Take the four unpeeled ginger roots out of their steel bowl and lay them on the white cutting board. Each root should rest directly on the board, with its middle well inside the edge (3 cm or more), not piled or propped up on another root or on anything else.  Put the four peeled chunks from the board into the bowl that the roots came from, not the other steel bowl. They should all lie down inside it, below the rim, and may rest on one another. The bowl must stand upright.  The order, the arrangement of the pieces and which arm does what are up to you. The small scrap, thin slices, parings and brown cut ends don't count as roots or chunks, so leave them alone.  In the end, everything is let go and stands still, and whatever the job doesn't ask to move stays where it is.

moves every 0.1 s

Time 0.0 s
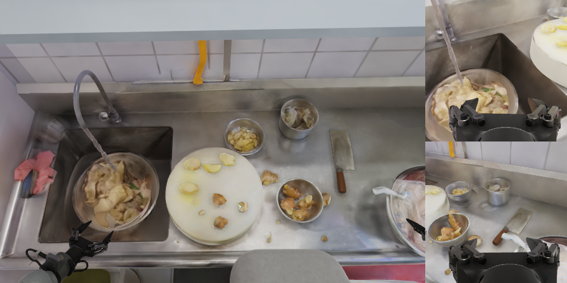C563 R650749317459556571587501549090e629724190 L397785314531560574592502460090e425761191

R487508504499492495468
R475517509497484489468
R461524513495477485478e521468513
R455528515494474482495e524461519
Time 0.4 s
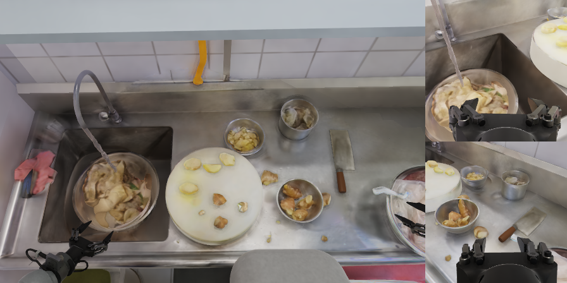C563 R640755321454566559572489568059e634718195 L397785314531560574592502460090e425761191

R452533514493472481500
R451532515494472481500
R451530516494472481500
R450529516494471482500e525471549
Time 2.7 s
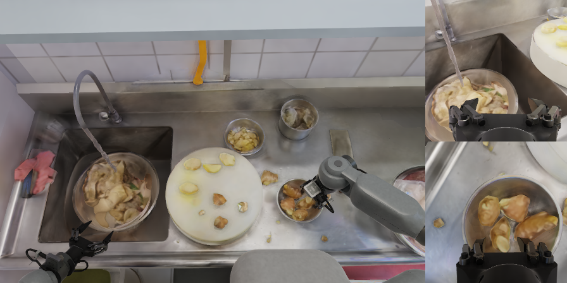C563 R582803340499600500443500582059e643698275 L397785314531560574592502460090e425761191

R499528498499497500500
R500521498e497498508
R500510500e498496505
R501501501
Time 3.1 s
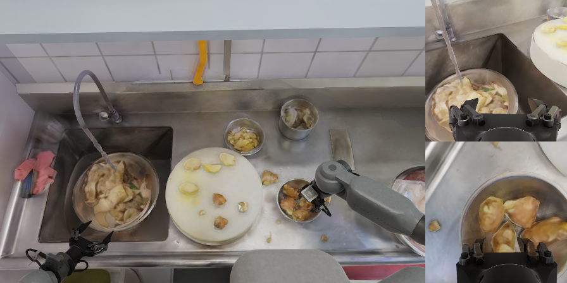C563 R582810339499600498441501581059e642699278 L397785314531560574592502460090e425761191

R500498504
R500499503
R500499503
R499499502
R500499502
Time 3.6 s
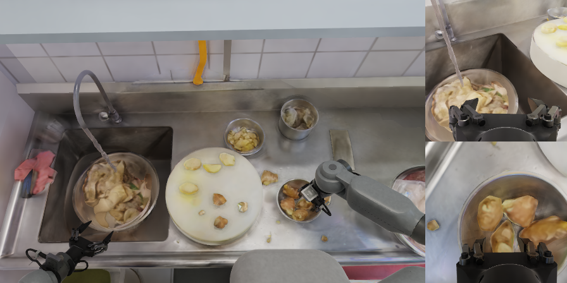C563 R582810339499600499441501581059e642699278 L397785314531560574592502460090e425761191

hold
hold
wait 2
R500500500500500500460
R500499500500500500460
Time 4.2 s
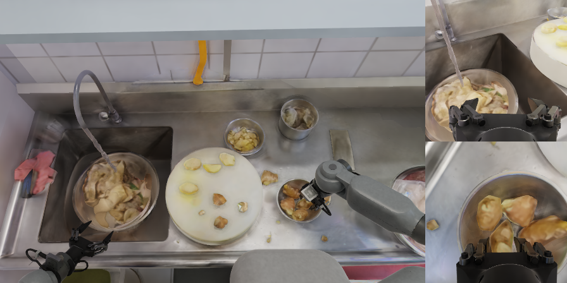C563 R582810340499600499441500581045e642699278 L397785314531560574592502460090e425761191

R500499500500500500460
R500500499500500500460
R500500499500500500460
R500500499500500500460
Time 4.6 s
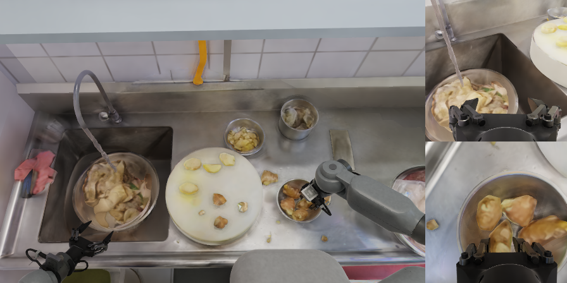C563 R582810340499600499441500581042e642698278 L397785314531560574592502460090e425761191

R500485502
R500469506
R486451514498499509490
R475443517496498517490
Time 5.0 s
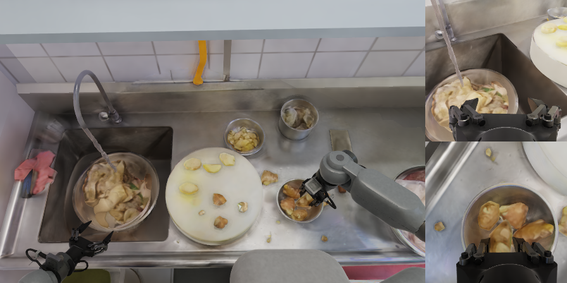C563 R578797340491599494440499580042e642696278 L397785314531560574592502460090e425761191

R460454522495498520490
R445469520494498523490e488491523
R434487514493497523490e483496531
R434497512492497522490
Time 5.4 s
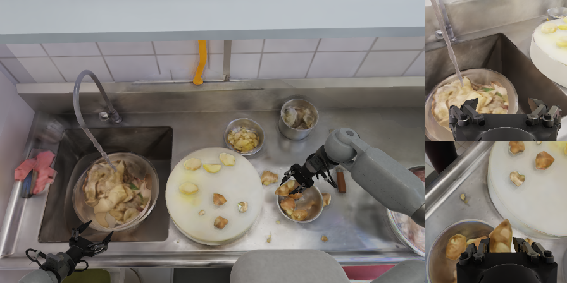C563 R555784346459590483439486578042e638695285 L397785314531560574592502460090e425761191

R432505508491497523490
R432508507491497523490
R443512505492497519490
R451515504494498516490
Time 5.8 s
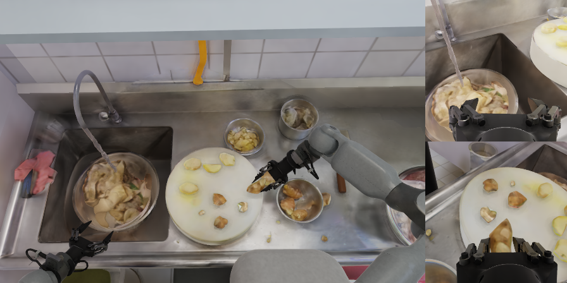C563 R530786349435570472441476578042e629702297 L397785314531560574592502460090e425761191

R470518502496499509490
R485520500497499503490e488510512
R493512500
R497505499
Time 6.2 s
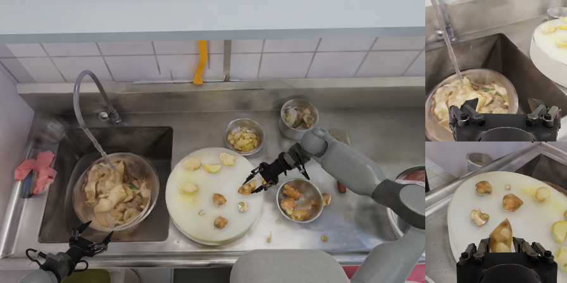C563 R524791349431566469442476578042e625706302 L397785314531560574592502460090e425761191

hold
hold
hold
R499501500500500501532
R499500500500500501532
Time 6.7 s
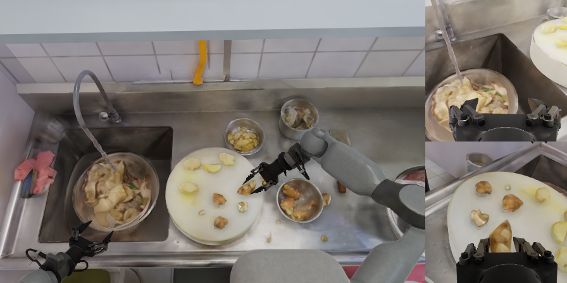C563 R524792349431566469442475578054e625705302 L397785314531560574592502460090e425761191

R509490497501499499528
R517479494502498498510
R534480489510490492500
R546487484516481486500
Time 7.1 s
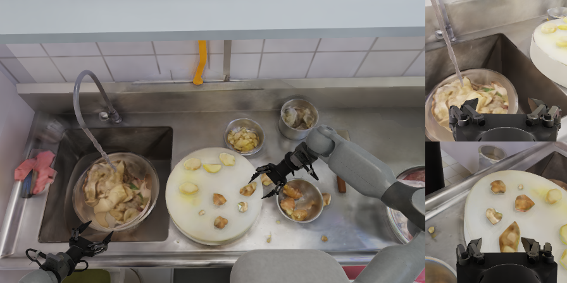C563 R534787345441574468431475568073e630701297 L397785314531560574592502460090e425761191

R549490480518478485500
R549494479519478485500
R550497477518479484500
R549497477517479484500e519482469
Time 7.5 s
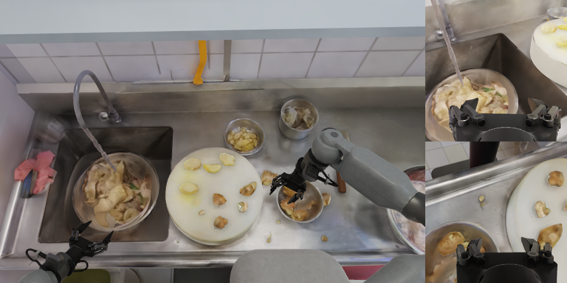C563 R555787336470592476409480536073e637694287 L397785314531560574592502460090e425761191

R548500477517478485500e519485466
R548502477518478484500
R537511480516481486500
R527519483513483488500
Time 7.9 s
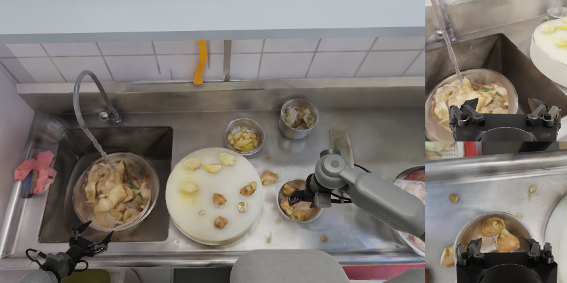C563 R573790330497600496400497504073e643692276 L397785314531560574592502460090e425761191

R513514488506490494500
R501506490e501497496
R500501499e500495500
hold
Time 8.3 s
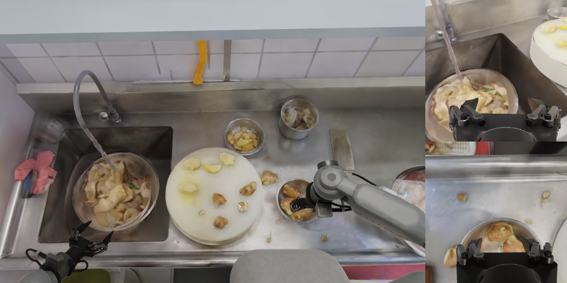C563 R575793327500600498400500498073e644692273 L397785314531560574592502460090e425761191

hold
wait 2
R501511500
R500522500
R500531496
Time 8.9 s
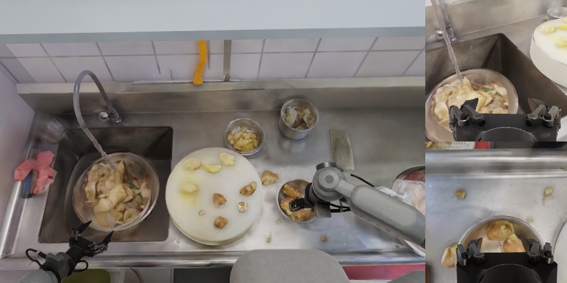C563 R575798329500600500400500498073e644693274 L397785314531560574592502460090e425761191

R500533495
R501527495
R501521495e496499508
R500512497e497497506
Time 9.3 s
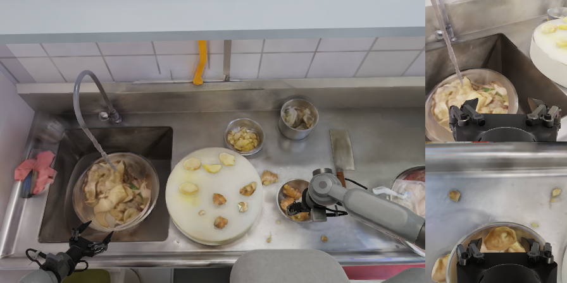C563 R575808327500600499400500498073e643695277 L397785314531560574592502460090e425761191

R501504499
hold
hold
hold
R500500500500500500460
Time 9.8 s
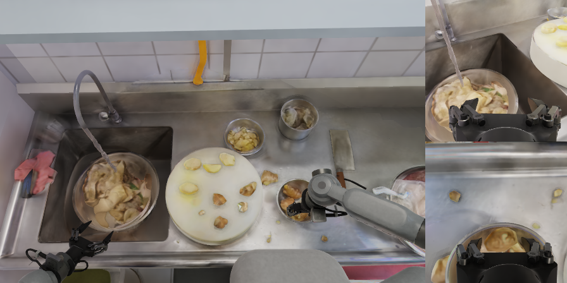C563 R575808327500600499400500498068e642694277 L397785314531560574592502460090e425761191

R500500500500500500460
R500500500500500500460
R500500500500500500460
R500500500500500500460
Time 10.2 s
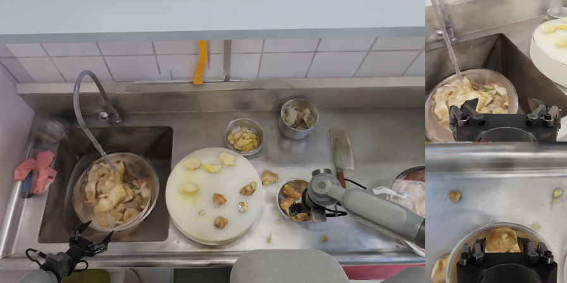C563 R575808327500600499400500498058e642694277 L397785314531560574592502460090e425761191

R500500500500500500460
R500484500
R500468500
R490450504505495502490
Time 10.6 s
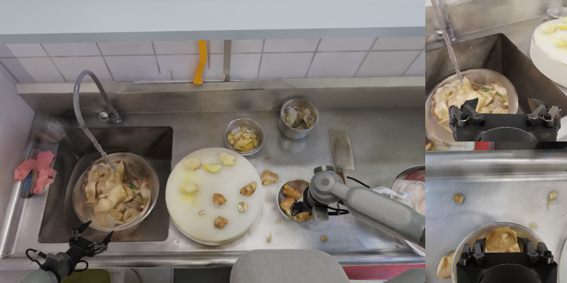C563 R574800326500600498400500497058e643692275 L397785314531560574592502460090e425761191

R481440505509490505490
R461447505512486507490
R447459506513485507490
R435476503512483507490e489486524
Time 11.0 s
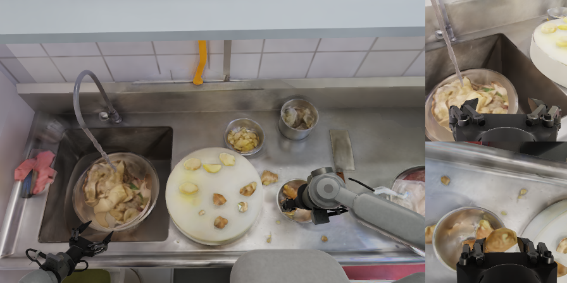C563 R557782329489599513403493478058e644689273 L397785314531560574592502460090e425761191

R431488503512483506490e483486535
R430495500511482505490
R428497498511481506490
R427498497510482506490
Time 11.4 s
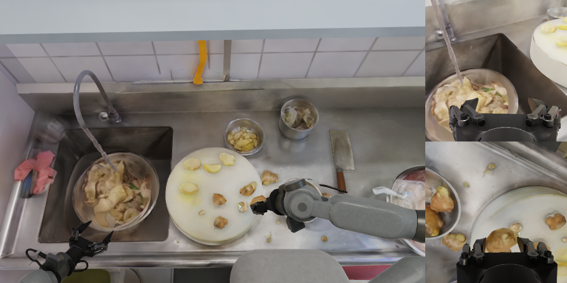C563 R529778331476593527412490454058e635686288 L397785314531560574592502460090e425761191

R427499496510482506490
R427499497511482506490
R427499495510482506490
R427500496510482506490
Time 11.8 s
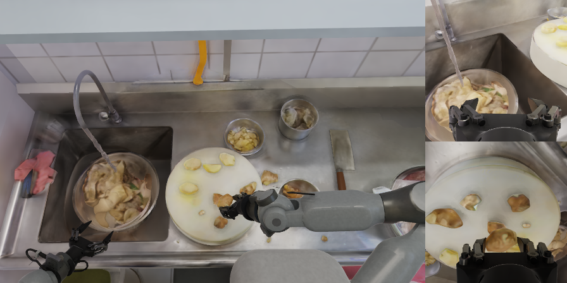C563 R500777332460585534426492433058e621688305 L397785314531560574592502460090e425761191

R427500498510483506490
R430509497510484506490
R433517497510484506490
R455533493507486505490
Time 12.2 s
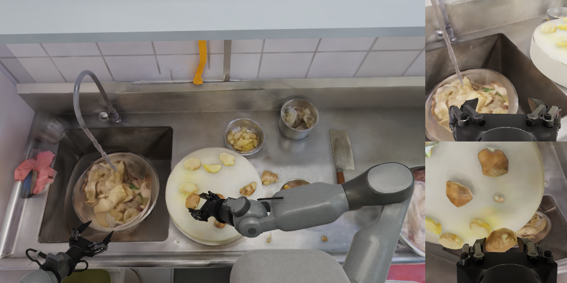C563 R473780333444574537444499417058e604694318 L397785314531560574592502460090e425761191

R473541494506488504490
R492538495502494501490e489517505
R499529496e493510503
R500514498
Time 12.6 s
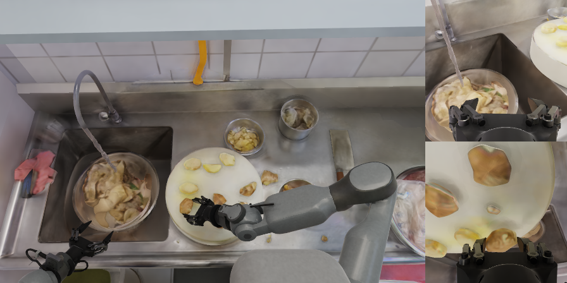C563 R469792332439572535451501413058e600700320 L397785314531560574592502460090e425761191

R500506498
hold
hold
hold
R500500499500500500514
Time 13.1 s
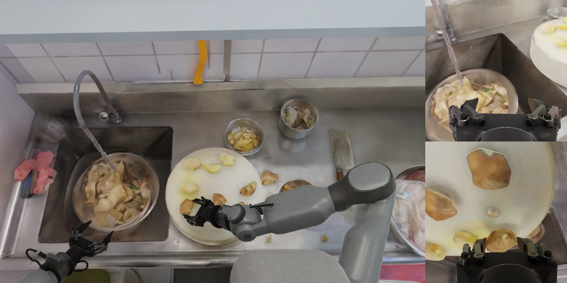C563 R469792332440572535451501413058e600700320 L397785314531560574592502460090e425761191

R500500499500500500513
R504487499500499500511
R508474500
R527466507500497496500
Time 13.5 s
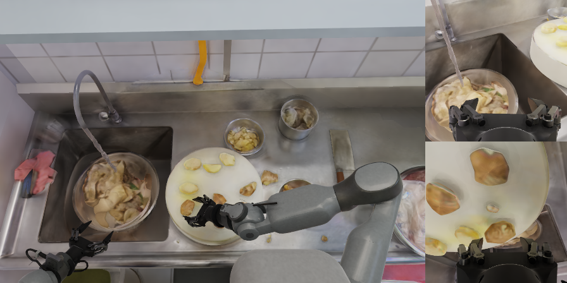C563 R472787330440573532453500412069e604696318 L397785314531560574592502460090e425761191

R544467510499494493500
R558476518500494492500
R565488520500495491500
R569498519499495490500
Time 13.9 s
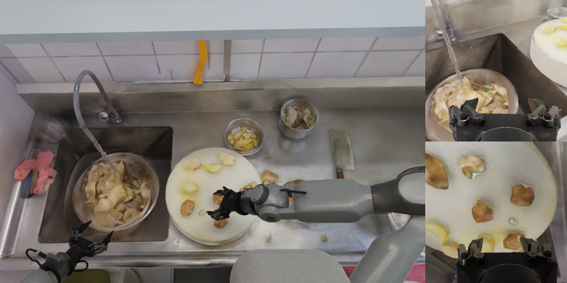C563 R494781333446581523465503406069e619683306 L397785314531560574592502460090e425761191

R568500520498494491500e528468465
R569502521498495491500e520466468
R570502522500495490500
R569502519499494490500
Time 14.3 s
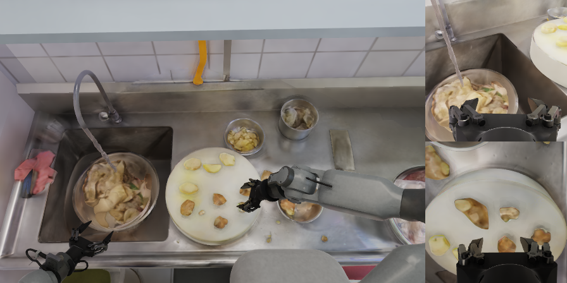C563 R520783338455588514477504403069e628672294 L397785314531560574592502460090e425761191

R568503518499494490500e506475478
R568503519499495490500e500472483
R568502517499494489500
R567502518499494489500
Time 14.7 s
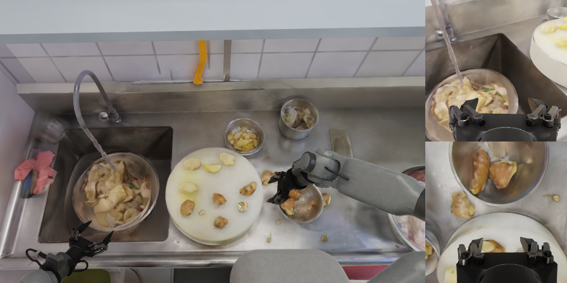C563 R547785344468594507488503401069e629664287 L397785314531560574592502460090e425761191

R566503516498494490500
R564506515498494491500
R561508515499494491500e492488502
R545516511499495492500e489492510
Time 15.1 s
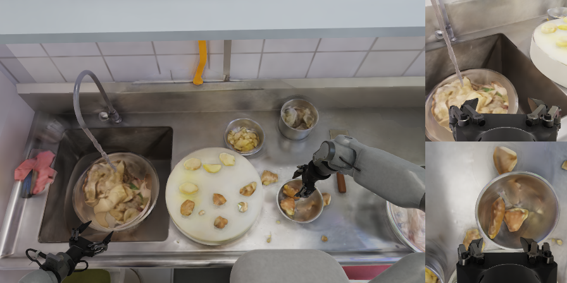C563 R571788349479598502499502400069e628661287 L397785314531560574592502460090e425761191

R531522508499496492500
R514516501498498496500
R505507499
hold
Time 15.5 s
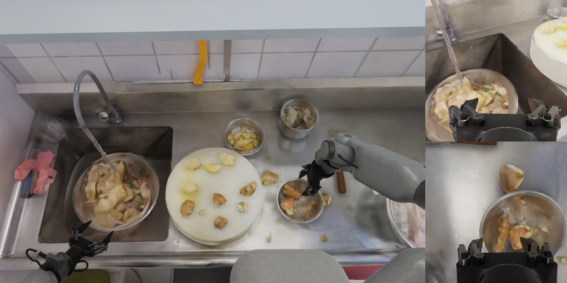C563 R576793351484599500502500400069e625661290 L397785314531560574592502460090e425761191

hold
hold
R499507499498502500471
R498514500496505500471
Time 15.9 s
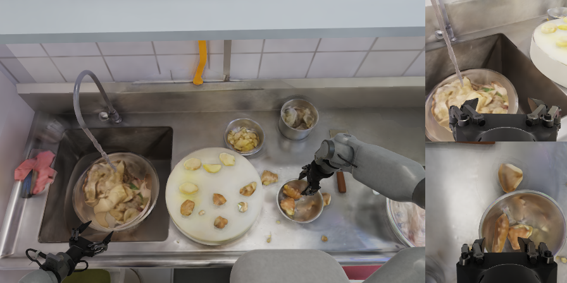C563 R576794351484599499499498400053e625662292 L397785314531560574592502460090e425761191

R496527499493510500480
R494536499492514500495
R495534497494508500500
R496527497
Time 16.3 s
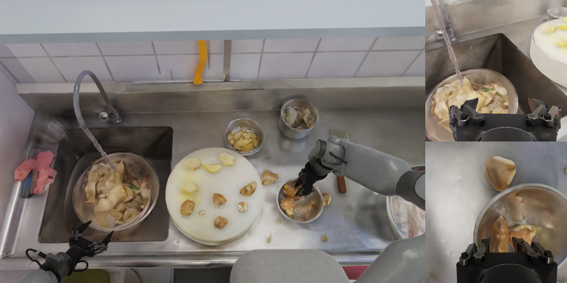C563 R574806350483598492486490401041e622668299 L397785314531560574592502460090e425761191

R497514500
R499505500
R500500502
hold
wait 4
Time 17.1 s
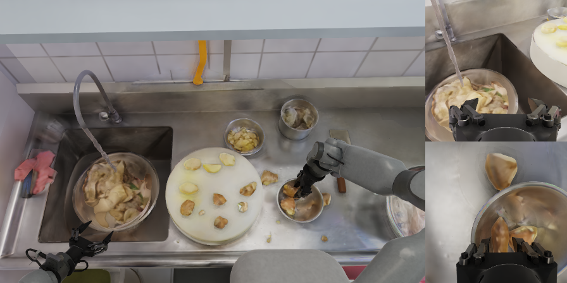C563 R574809350483598492486490401041e621670300 L397785314531560574592502460090e425761191

R500499501501500500460
R500499500501500500460
R499499498500500500473
R500500499500500500477
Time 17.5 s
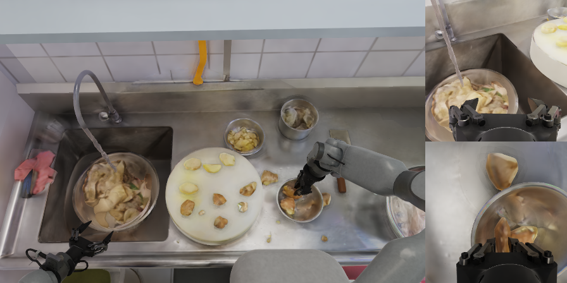C563 R574808350483598493486490401024e621669300 L397785314531560574592502460090e425761191

R500500500500500500477
R500500500500500500477
R500485500
R500469500
R492451504498511502490
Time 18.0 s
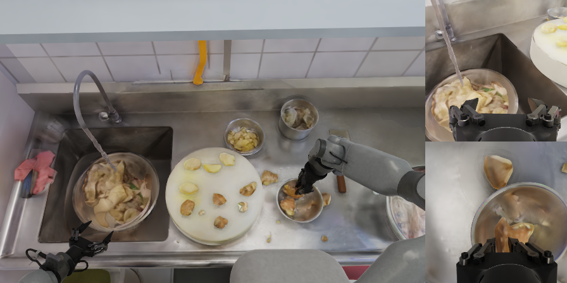C563 R573801349482598491483488402024e622666297 L397785314531560574592502460090e425761191

R486443505495521504490
R470446509494526506490
R459453511494529506490e490477496
R448467510493529506490e482480506
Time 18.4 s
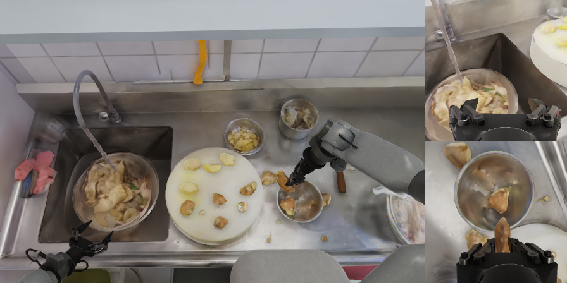C563 R559781351470595491447475419024e621659294 L397785314531560574592502460090e425761191

R446478510492529504490
R441486508492529505490
R440489507492528504490e458473516
R441493506491529504490e451471517
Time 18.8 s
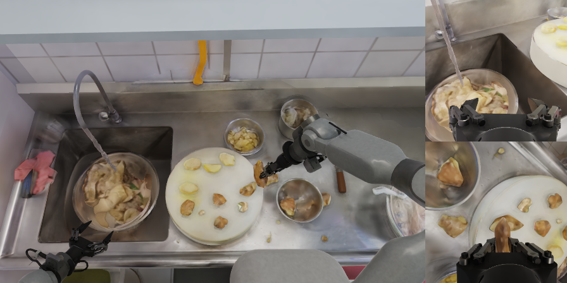C563 R534774355458591495421461454024e609651299 L397785314531560574592502460090e425761191

R440495507491530503490
R443508506491530503490
R445521505491529503490
R466537499491524503490
